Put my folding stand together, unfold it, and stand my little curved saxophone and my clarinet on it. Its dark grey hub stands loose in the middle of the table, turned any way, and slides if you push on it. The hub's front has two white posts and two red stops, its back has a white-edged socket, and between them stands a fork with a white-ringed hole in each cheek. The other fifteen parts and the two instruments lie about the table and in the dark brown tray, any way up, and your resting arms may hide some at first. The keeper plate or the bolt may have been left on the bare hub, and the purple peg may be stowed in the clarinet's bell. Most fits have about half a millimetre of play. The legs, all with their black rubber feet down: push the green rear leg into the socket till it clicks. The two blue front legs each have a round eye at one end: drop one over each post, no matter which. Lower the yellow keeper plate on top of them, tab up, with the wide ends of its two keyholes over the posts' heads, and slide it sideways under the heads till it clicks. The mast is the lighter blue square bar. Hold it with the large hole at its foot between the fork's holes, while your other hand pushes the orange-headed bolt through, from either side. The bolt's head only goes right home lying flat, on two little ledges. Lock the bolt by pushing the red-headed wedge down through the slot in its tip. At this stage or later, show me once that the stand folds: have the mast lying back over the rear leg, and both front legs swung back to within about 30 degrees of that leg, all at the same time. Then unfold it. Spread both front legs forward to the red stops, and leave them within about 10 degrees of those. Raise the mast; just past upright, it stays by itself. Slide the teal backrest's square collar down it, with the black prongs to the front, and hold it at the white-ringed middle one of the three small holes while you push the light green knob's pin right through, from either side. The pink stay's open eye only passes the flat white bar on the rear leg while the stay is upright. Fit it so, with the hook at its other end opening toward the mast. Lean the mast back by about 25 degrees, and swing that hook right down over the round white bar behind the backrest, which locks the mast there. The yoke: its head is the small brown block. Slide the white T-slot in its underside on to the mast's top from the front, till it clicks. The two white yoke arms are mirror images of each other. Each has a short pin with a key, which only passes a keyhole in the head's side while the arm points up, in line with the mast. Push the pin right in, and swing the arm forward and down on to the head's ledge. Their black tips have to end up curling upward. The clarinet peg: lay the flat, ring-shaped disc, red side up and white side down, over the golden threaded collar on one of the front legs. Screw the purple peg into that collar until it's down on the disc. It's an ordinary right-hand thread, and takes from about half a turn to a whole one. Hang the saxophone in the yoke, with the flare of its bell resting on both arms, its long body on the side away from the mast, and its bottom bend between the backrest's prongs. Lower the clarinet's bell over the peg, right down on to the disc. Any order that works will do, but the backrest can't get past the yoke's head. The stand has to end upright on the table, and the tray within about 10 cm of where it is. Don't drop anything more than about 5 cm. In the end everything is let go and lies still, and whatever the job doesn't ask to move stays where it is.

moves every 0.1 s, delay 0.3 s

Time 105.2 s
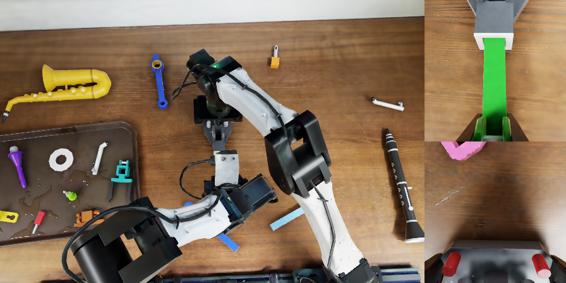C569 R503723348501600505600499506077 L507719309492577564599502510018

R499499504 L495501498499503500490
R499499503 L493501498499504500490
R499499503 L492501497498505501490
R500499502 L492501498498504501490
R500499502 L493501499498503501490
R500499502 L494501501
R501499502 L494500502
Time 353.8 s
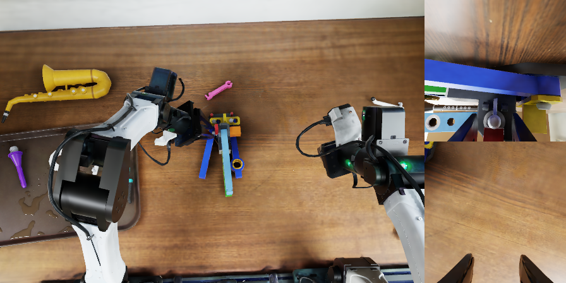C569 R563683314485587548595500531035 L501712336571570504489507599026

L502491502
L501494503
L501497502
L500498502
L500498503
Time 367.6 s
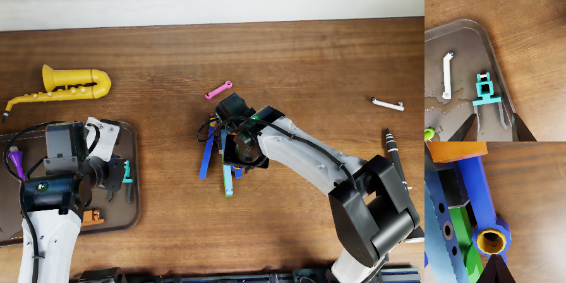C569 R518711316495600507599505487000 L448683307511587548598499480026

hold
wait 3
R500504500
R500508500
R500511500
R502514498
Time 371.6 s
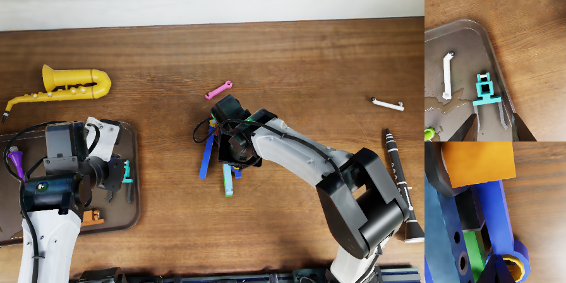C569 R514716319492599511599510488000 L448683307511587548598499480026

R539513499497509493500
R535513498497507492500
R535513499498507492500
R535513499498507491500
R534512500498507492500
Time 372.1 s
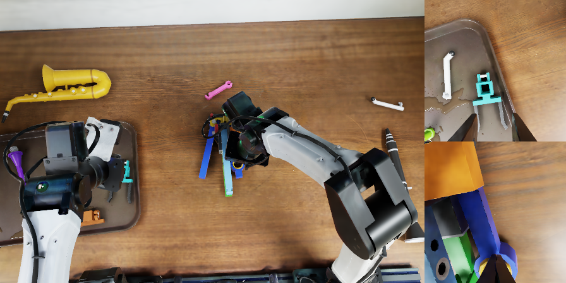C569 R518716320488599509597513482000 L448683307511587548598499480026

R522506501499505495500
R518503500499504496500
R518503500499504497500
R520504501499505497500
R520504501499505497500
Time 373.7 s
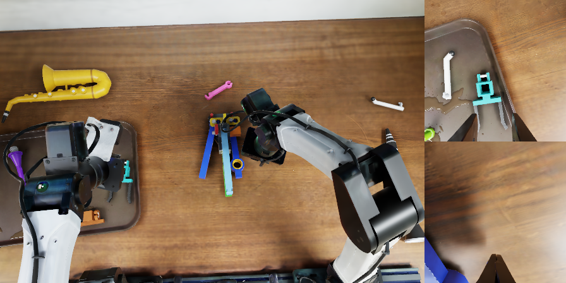C569 R530719322496600508596506472000 L448683307511587548598499480026

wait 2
R500490499
R501482498
R499473501
R496464507504499502500
R488462511510494502500
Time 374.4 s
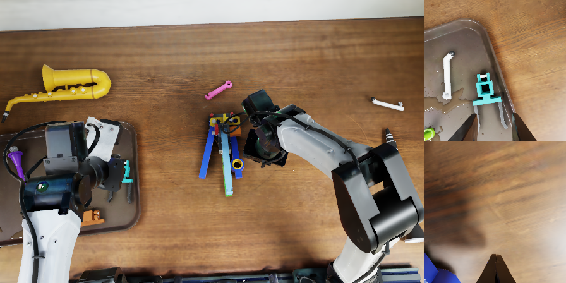C569 R531720320498600505596503471000 L448683307511587548598499480026

R480463512515488502500
R473468508517484500500
R468473502517480499500
R466482501517479498500
R469489498516480497500
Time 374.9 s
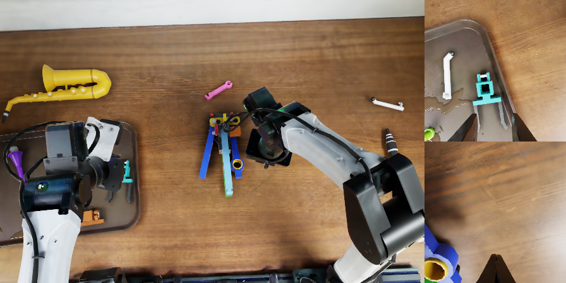C569 R532712318500600507597502474000 L448683307511587548598499480026

R479493497511485497500
R484497498511486497500
R485499501512487499500
R485499500511487499500
R488499499508489499500
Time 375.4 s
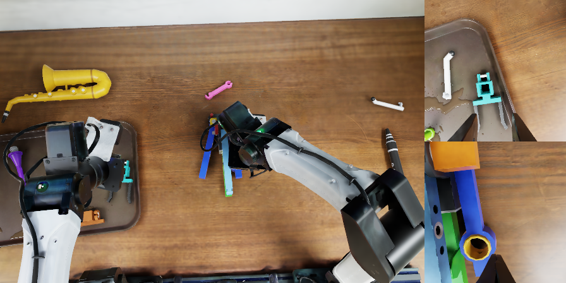C569 R521710317500597523600501496000 L448683307511587548598499480026

R490498501506491499500
R491499501505492500500
R491498501505494500500
R492500500504495500500
R492501500503495500500
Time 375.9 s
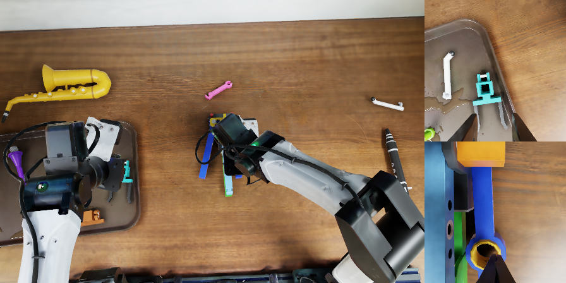C569 R518713317499595531600499506000 L448683307511587548598499480026

R493503500502496501500
R493502500502496500500
R493502500502496500500
R493501500502496500500
R494501499501496500500
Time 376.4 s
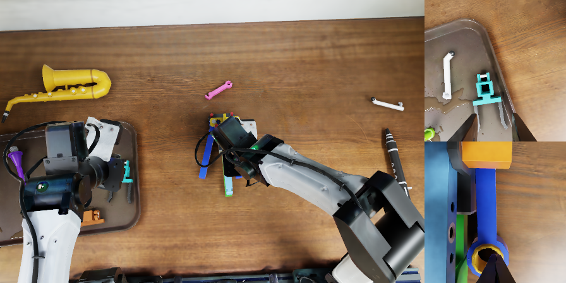C569 R518714317498594533600499508000 L448683307511587548598499480026

R494501499501496500500
R493500499501496500500
R494500499501497500500
R496500499
hold
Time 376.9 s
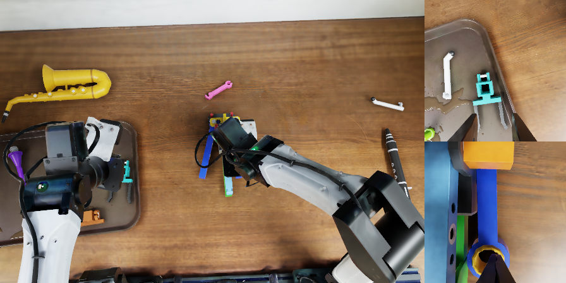C569 R518715317498594534600499509000 L448683307511587548598499480026

hold
hold
R500503500499500499500
R499505501
R499505501
R498504502499500499500
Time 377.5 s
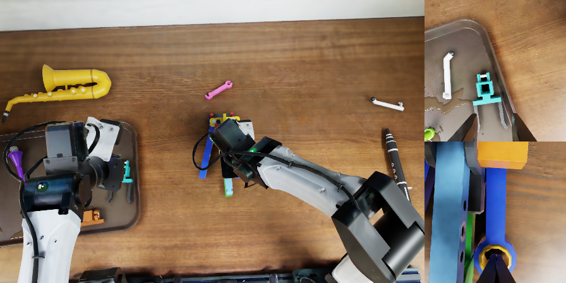C569 R516715317497594534599499511000 L448683307511587548598499480026

R497503502
R497503502
R497500503
R497500503
R497500503
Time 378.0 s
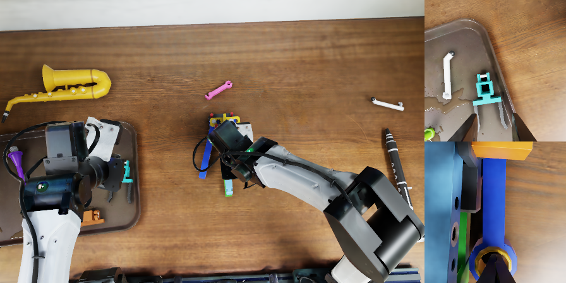C569 R517718317499595532599497511000 L448683307511587548598499480026

R497500503
R497500503
R497500503
R497500502
R498500502
R498500502
R498500502
R498500502
R498500502
R498500502
R498500502
R498500502
R498500502
R498500502
R502500502
R505500502
R509500503
R513500503
R517500504
R522500505
R526500507
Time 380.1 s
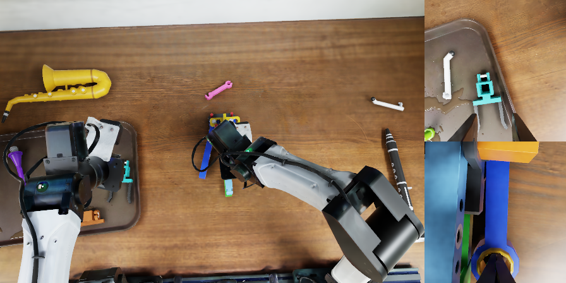C569 R516718317499595533599497513000 L448683307511587548598499480026

R530500508500502498500
R533500509501503496500
R534500509501503496500
R529500507502504496500
R528500506502504496500
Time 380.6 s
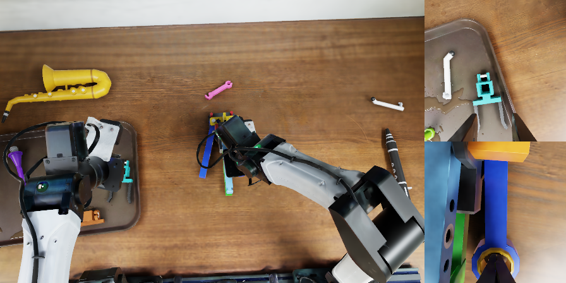C569 R518717318494595530599501515000 L448683307511587548598499480026

R527500507502504496500
R528500507502504496500
R528500508502504496500
R527500508502504496500
R526500508502504496500
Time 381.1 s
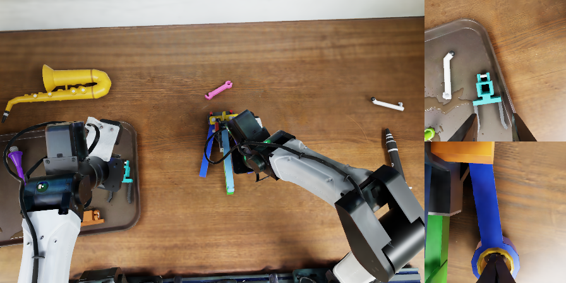C569 R523718320494595530599501516000 L448683307511587548598499480026

R524500507502504496500
R521500505502504496500
R518500503502503497500
R515500502502503497500
R515500501502503497500
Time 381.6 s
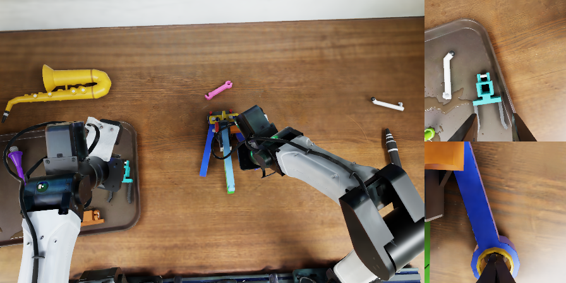C569 R526718322495595530599501515000 L448683307511587548598499480026

R515500501502503497500
R515500501501503497500
R515500501501503497500
R514500502502503497500
R514500502502503497500
R515500501501504497500
R515500501501504497500
R514500501501503497500
R513500501501503498500
R513500501501503497500
R512500500501503498500
R510500500501503498500
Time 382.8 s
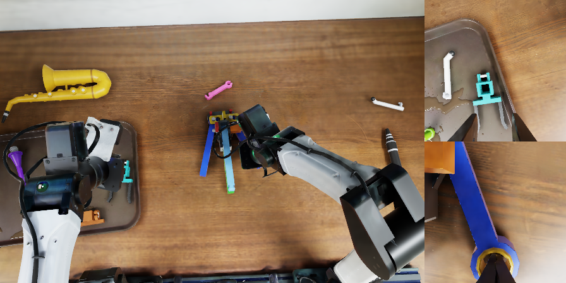C569 R527718323495595530599500515000 L448683307511587548598499480026

R508500498
R507500498
R504500498
R502500497
R501500497
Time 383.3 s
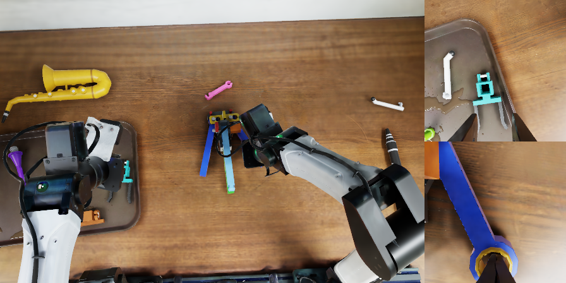C569 R530717324497595532599499513000 L448683307511587548598499480026

R500500497
R499500498
R499500498
R499500498
R499500498
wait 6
R500491499 L495499498500493500500
R502481500500500499500 L490497497500487500500
R502471501 L483498497501480500540
R499463507504499501500 L478499498502476500540
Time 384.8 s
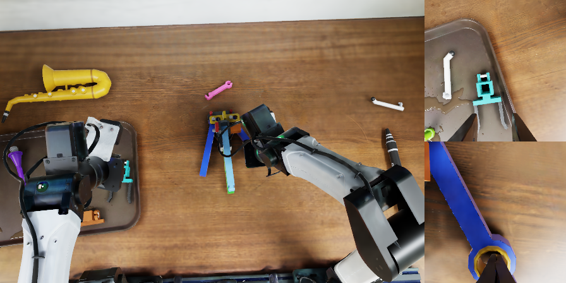C569 R531717324498595533599498512000 L447683307510587548598499481026

R503456511508496504500 L474504499501476500537
R506447515513494506500 L474509500501477500519
R507448515514492506500 L478513499499480500509
R512456507512490506500 L479518498498481499500
R518465500509489505500 L477521499498482499500
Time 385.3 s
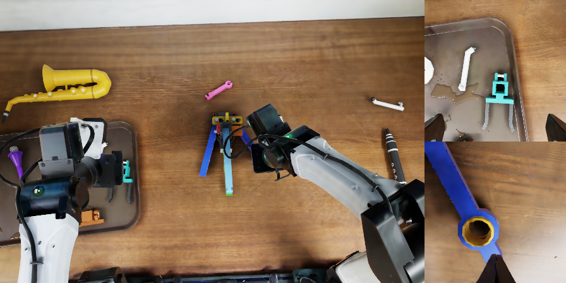C569 R536710318502596528599494511000 L441681308498586552600500503079

R524469495508489504500 L476524498497482499500
R524470495508488503500 L477526498497482499500
R524471495509487503500 L477526499497482499500
R525472495509486503500 L477527499497482499500
R524471494509485503500 L474530500498481500500
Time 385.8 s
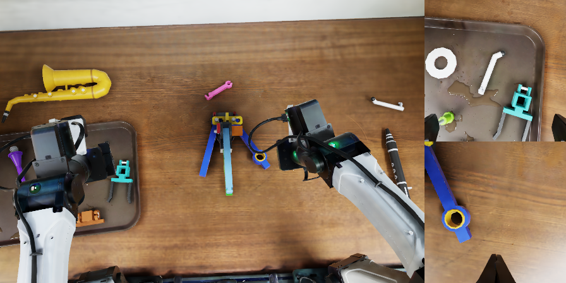C569 R548696318497592539599497515000 L432684310486585552597500526083

R523469495509484503500 L472533500498479500500
R514473498508485503500 L477530497497482499500
R502480503507487503500 L476532497496480499500
R493484507507489503500 L473533500498479499500
R491486509506491503500 L479529497497483499500
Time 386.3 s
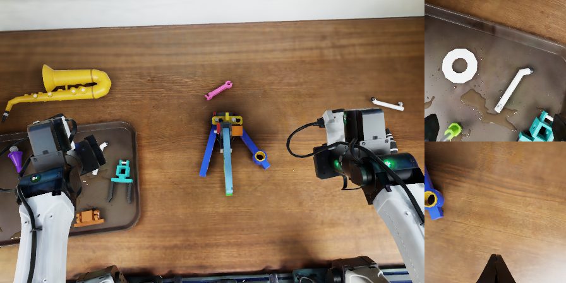C569 R563688312492590544598498521000 L421692314475584549588499547083

R493486509506494502500 L482529494497483499500
R494487509505495502500 L483526496498484499500
R494487509505496502500 L483528496498484499500
R495487509505497502500 L487524493497487499500
R497488508505498501500 L490520494498488500500
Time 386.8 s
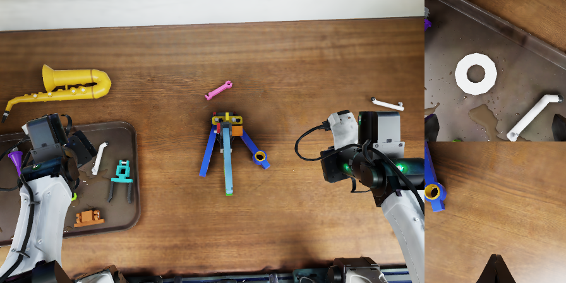C569 R564686311488589544596499528000 L413700317466584543577499564083

R498490507504499500500 L491518494498489500500
R499493505 L492517494498490500500
R500496503 L492515495498491500500
R500498502 L492513496499492500500
L492512497499492500500
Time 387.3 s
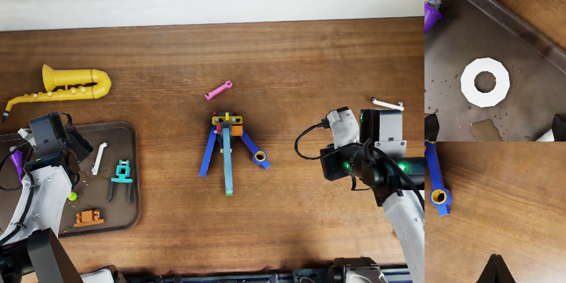C569 R563684313485587547595500531000 L408706318461584537567499574083

L492510498500492501500
L494508498500494501500
L495505498500495501500
L496503497499497501500
L497503497
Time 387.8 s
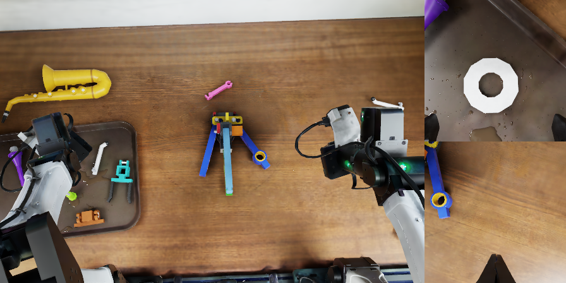C569 R563683314485587548595500531000 L406710318459585533561499579083

L497502497
L497502498
L498502498
L499502498
hold
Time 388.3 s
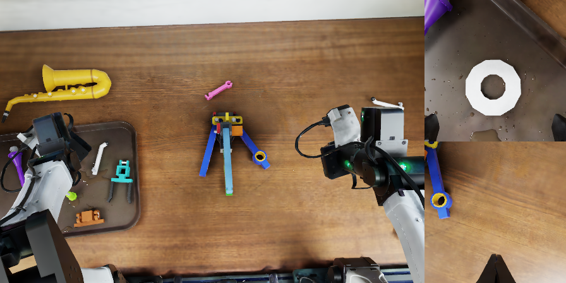C569 R563683314485587548595500531000 L405710318457584532560499580083

hold
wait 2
L496510503
L493518505
L495519501
L497518500498502499500
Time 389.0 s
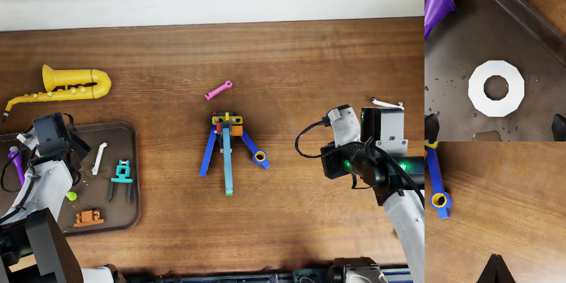C569 R563683314485587548595500531000 L404711318456584532558499581083

L497516501499503499500
L498519499498504499500
L502517496497504498500
L504516496497505498500
L504515498497504498500
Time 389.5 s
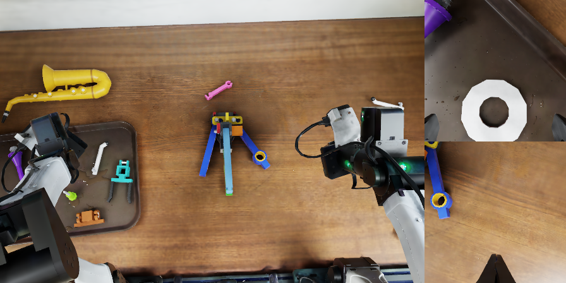C569 R563683314485587548595500531000 L400715321454582533556498583083

L504515498497504498500
L504514498497504497500
L502512499498504498500
L502513500498504498500
L504510500498504498500
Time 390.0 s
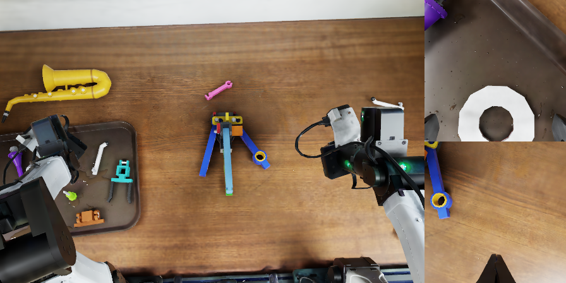C569 R563683314485587548595500531000 L399719321454583533556499583083

L505508498498504498500
L505504499498504498500
L505504499498504498500
L506504499498504498500
L506504499498504498500
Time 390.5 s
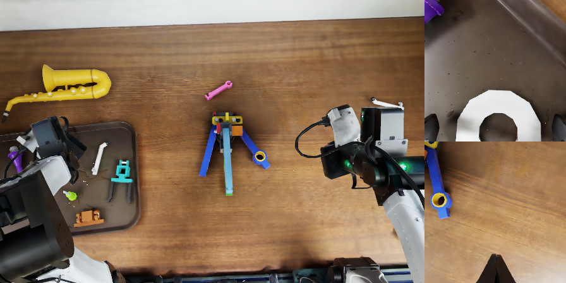C569 R563683314485587548595500531000 L398722322454583532556499583083

L505504499499503498500
L504504498499502498500
L503503498
L502503497
L501503497
L501502497
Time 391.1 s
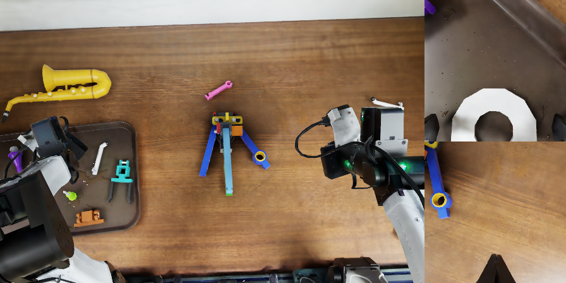C569 R563683314485587548595500531000 L399722322456583534559498581083

L500501498
hold
hold
L500500500500500501465
L500500500500500501465
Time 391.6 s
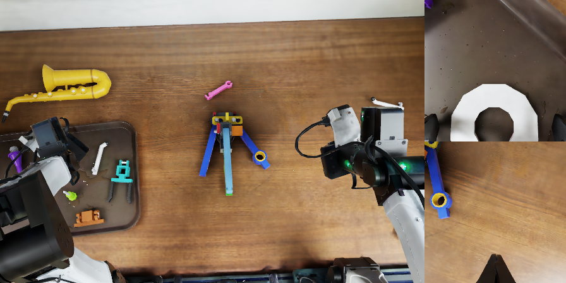C569 R563683314485587548595500531000 L399723322457584533559498581083

L500501499499500501483
L500501499499500501488
L500500499499500501488
L500500499499500501488
hold
